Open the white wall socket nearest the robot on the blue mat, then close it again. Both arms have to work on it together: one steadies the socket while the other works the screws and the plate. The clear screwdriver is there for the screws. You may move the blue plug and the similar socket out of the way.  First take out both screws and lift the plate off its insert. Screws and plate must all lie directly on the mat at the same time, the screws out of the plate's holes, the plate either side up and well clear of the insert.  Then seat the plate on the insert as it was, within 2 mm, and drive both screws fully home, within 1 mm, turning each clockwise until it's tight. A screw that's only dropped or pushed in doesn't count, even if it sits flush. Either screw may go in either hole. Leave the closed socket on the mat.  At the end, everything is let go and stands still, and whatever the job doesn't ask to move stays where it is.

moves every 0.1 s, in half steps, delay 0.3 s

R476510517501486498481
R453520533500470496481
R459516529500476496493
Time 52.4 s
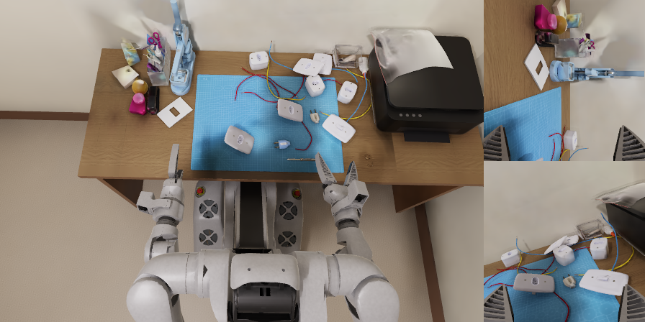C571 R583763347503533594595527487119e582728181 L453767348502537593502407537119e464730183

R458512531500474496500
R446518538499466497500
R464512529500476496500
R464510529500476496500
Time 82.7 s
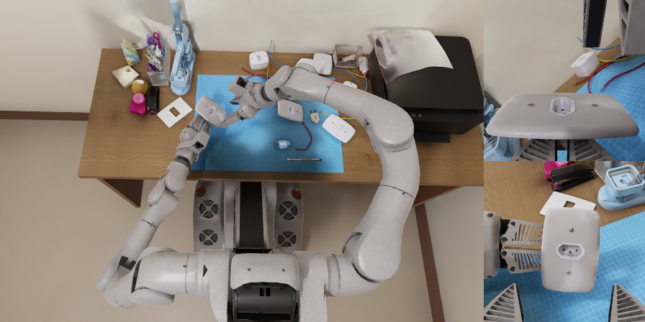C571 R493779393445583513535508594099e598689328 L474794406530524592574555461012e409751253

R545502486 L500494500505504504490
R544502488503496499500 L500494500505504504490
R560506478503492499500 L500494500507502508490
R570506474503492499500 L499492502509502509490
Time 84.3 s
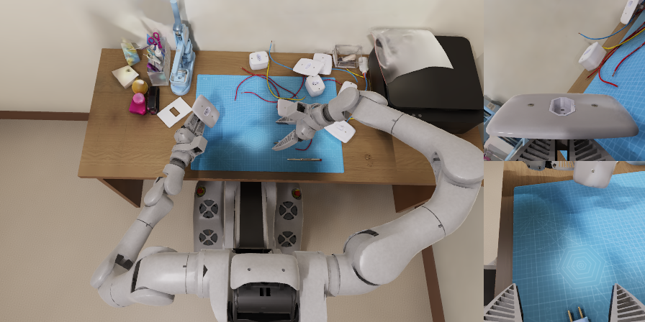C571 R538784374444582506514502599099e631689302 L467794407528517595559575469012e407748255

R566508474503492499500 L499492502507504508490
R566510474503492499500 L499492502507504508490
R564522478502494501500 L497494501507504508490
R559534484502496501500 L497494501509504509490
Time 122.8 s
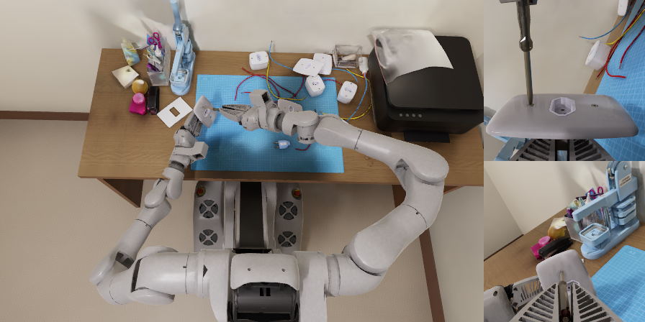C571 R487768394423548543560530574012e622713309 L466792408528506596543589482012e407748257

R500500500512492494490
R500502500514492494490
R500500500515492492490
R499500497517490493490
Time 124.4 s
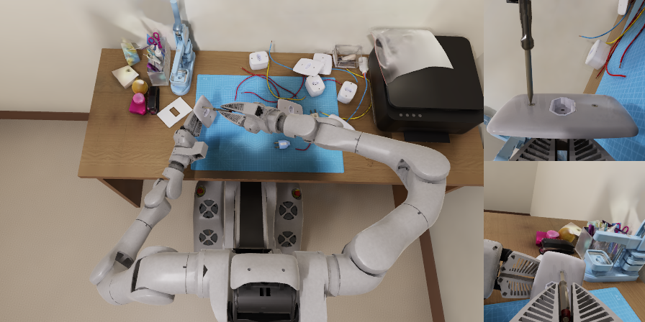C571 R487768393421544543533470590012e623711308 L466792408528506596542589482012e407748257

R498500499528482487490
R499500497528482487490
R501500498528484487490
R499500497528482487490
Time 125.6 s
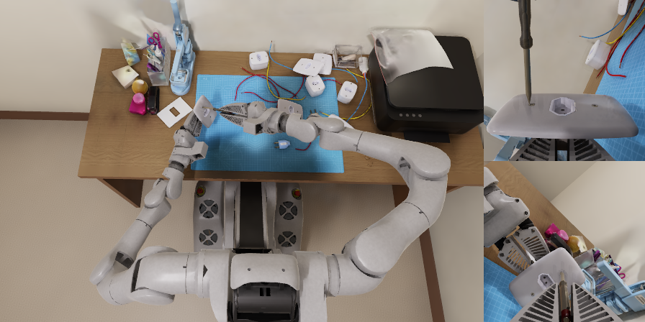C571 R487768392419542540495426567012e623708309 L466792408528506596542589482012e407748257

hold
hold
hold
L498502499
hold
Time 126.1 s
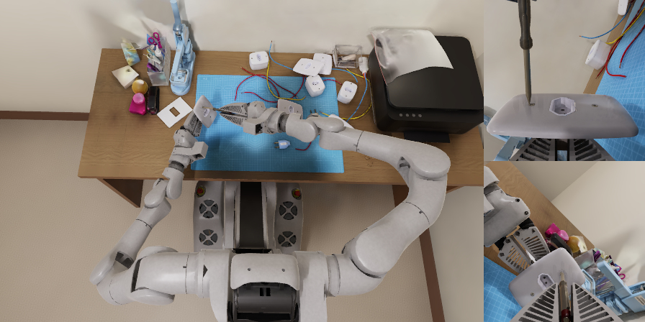C571 R487769392419542540494425566012e623708309 L466792408528506596542589482012e407748257

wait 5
L499500502
L497500501
hold
hold
hold
hold
R501500498505496498490
R501500498512494494490
R502500501522488491490
R501498503528484487490
R499498502528484487490
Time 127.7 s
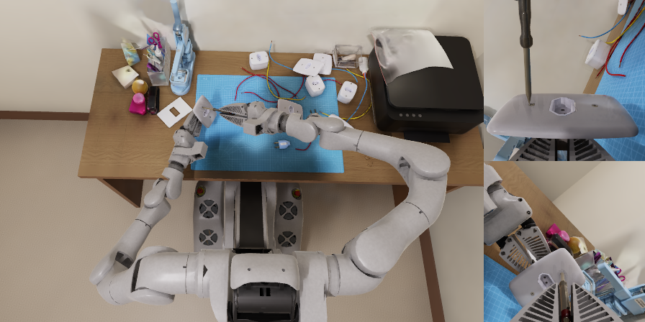C571 R487769392418542540492424564012e623708309 L466792408528506596543589482012e407748257

R499496502530482488490
R500496500530482488490
R499496502528484487490
R499496502528484487490
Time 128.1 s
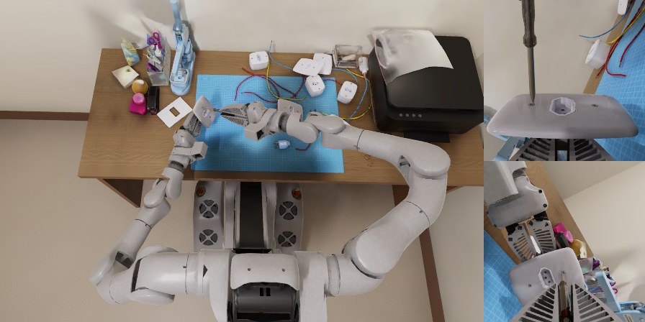C571 R488770392418542538477414546012e623707309 L465792408528506596543589482012e407748257

R499496502530482488490
R499496502524486492490
R499496502517490493490
R497496501509494495490
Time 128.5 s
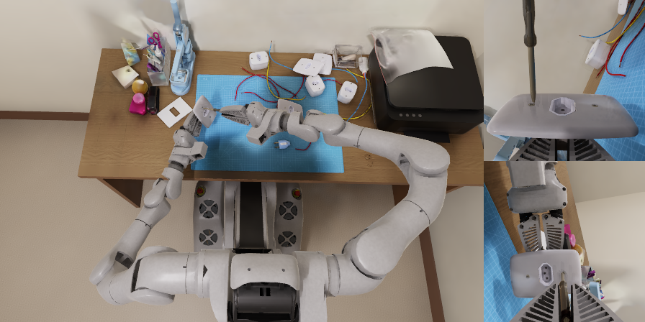C571 R488770392417543537463410522012e623705310 L465792408528506596543589482012e407748257

R497496501
hold
hold
hold
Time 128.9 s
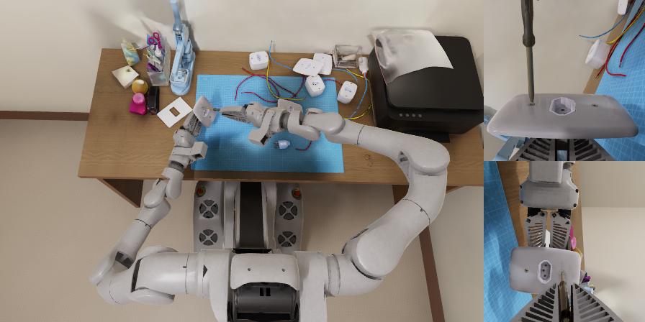C571 R488770392417543536458410510012e622704311 L465792408528506596543589482012e407748257

L500502500
L499502502
L497502501
L497502501
L496504503
L496502505
L496502503
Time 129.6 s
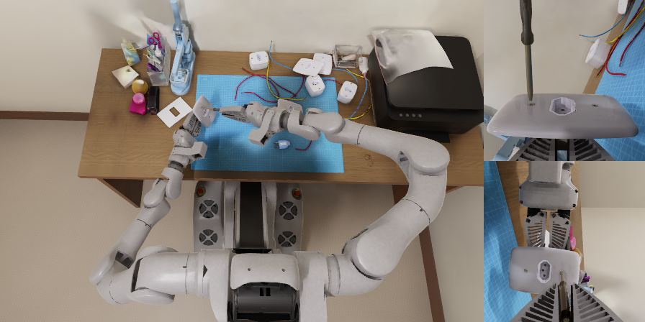C571 R488770392417543536458410510012e622704311 L465792408528506596543589482012e407748257

hold
hold
hold
hold
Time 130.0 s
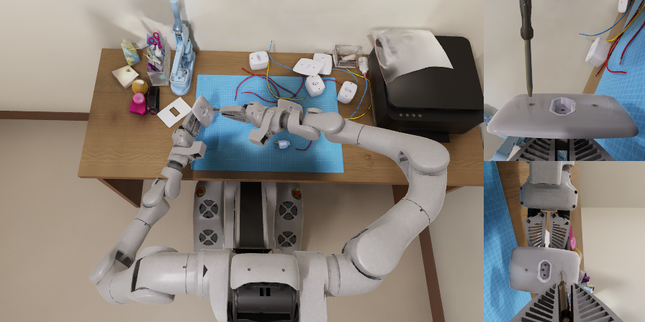C571 R488770392417543536458410510012e622704311 L464793408528506596543589482012e407748258

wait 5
R502498501488508506490
R504496500475514510490 L500498500
R506496501462522515490
R504494502455526520490 L498498499
R503498504446532525490
R505500504436538527490
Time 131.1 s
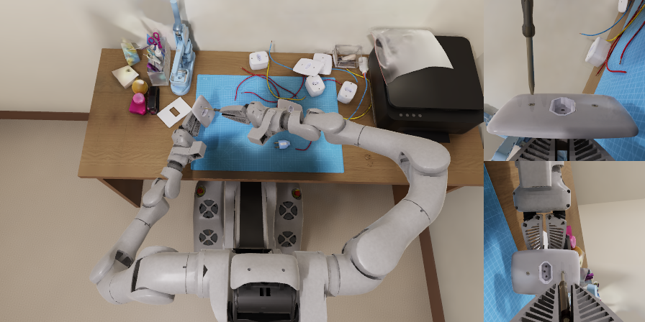C571 R488770392417543536462410520012e622704311 L464793408528506596543589482012e407748258

R503502504434540526490 L498498499
R501502503434538526490 L498498499501500498490
R502504501435538529490
R504504502434540531490
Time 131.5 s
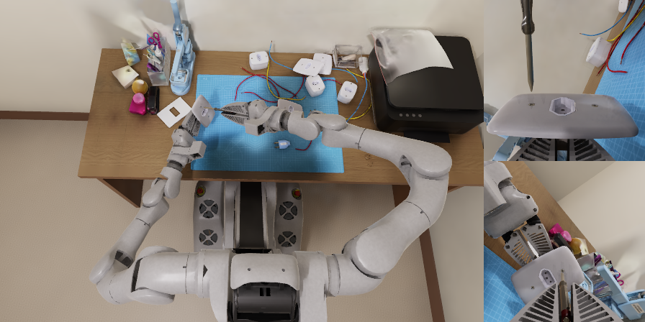C571 R488768392418543539491425566012e623707309 L464792409528506596543589482012e407748258

R502504501434540531490 L498498499
R501504503435538529490
R502504501443534526490
R501504503451532523490
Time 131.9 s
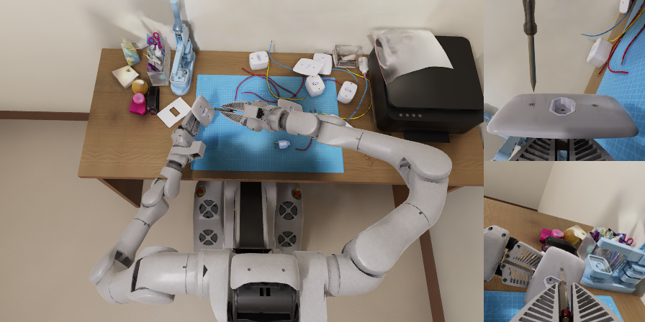C571 R488767393420544541527466590012e623709308 L464792408528505596543589483012e406747258

R498504499457526519490 L500496500503500499490
R496504498465520517490 L497496501
R495502502472516513490
R495502502477514511490
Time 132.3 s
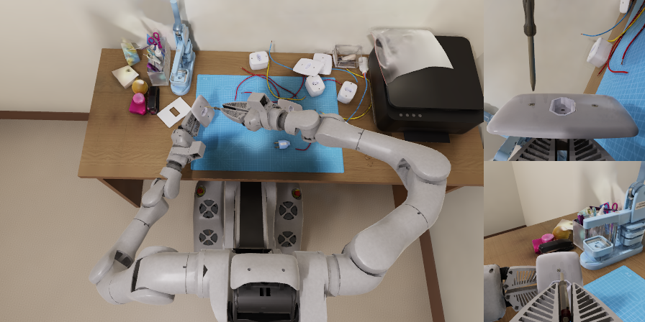C571 R488767394422546542552510585012e623711308 L464792408528505596543589483012e406747258

R496498500500500500490
R495498496520488490490
R495496496526484488490
R494496495525482490490
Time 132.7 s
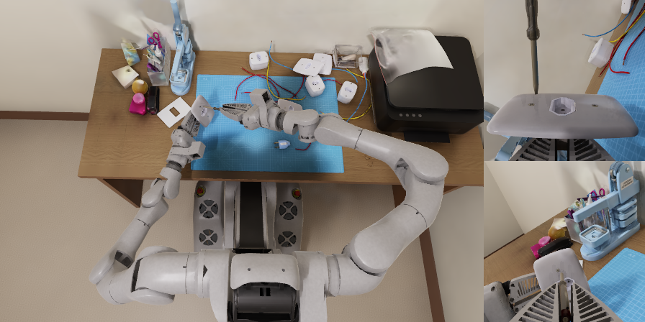C571 R488768395423547543559528576012e622712309 L463792408528505596544588483012e406748258

R495494496522486491490
R497496496517490493490
R497496496508494497490
R498496499
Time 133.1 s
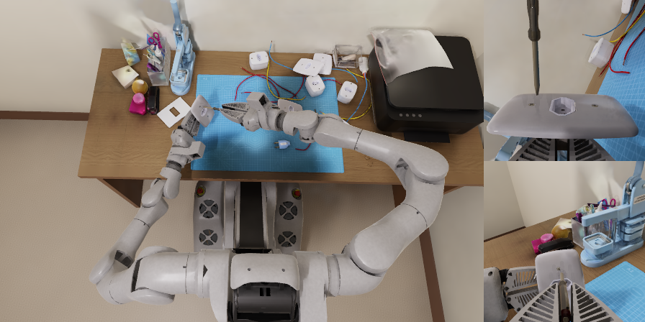C571 R487768394422546543552509585012e622712309 L463792408528504596544588483012e406748258

hold
hold
hold
hold
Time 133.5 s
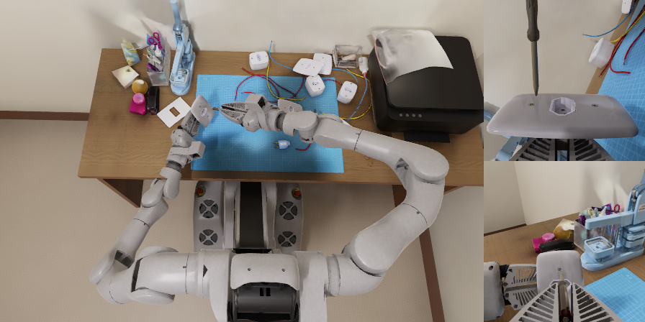C571 R487768394422546543549503587012e622711309 L463792408528504596544588483012e406748258

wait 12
L503500499
L505500498
L507500499
L507500499
L504502500
L502502501
hold
L497502501
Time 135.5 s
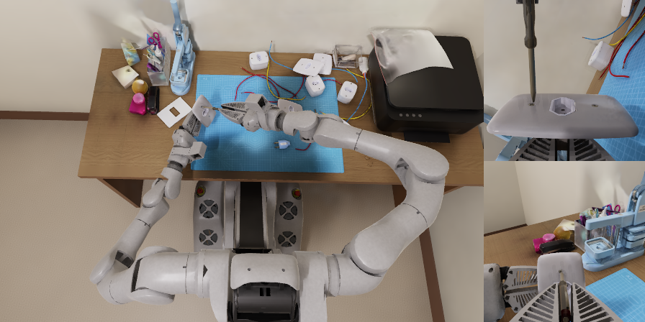C571 R487768394422546542549503587012e622711309 L465791408528504596544588483012e407748258

L496504500
L496504500
L497504501
L497504501
L496504500
L496502500
L497502501
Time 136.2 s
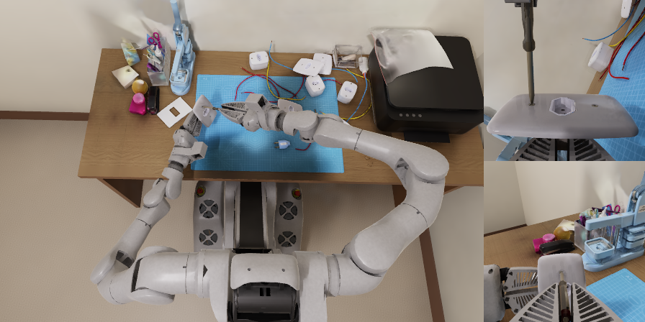C571 R487768394422546542549503587012e622711309 L466791408528504596544588484012e407748258

hold
hold
hold
hold
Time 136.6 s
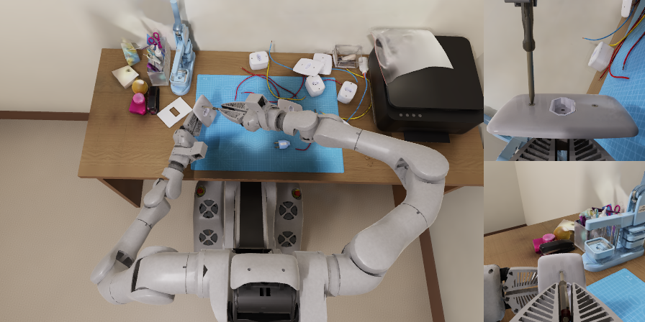C571 R487768394422546542549503587012e622711309 L466791408528504596544588484012e407748258

hold
hold
hold
hold
hold
hold
L503500499
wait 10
L503498499
L503498499
L505498498
L503498499
hold
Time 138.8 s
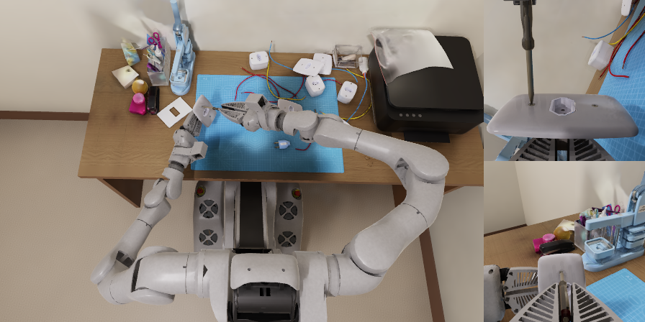C571 R487768394422546542549503587012e622711309 L466791408528504596544589484012e407748258

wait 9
L503498499
hold
hold
R500500500506496496490
R500500500512492493490
R499500497520488490490
R499500497528484487490
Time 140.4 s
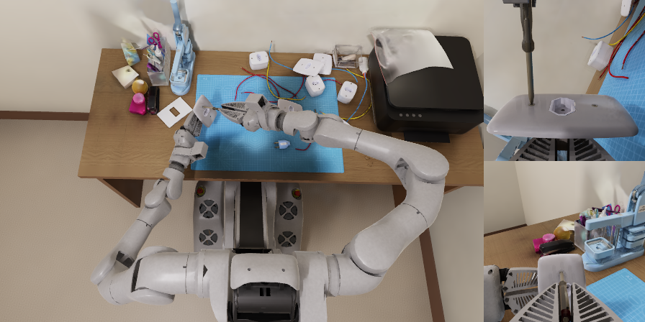C571 R487768394422546542549503587012e622711309 L466791408527504596544589484012e407748257

R497500496529482485490
R496498498529482485490
R496498498529482485490
R497498496528482487490
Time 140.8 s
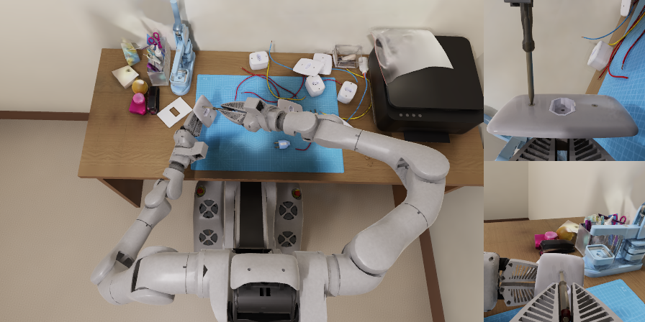C571 R487768394421545542539484590012e622711309 L466791408527505596543589483012e407748257

R497498496528482487490
R497498496529482485490
R497498496529482485490
R499498497529482485490
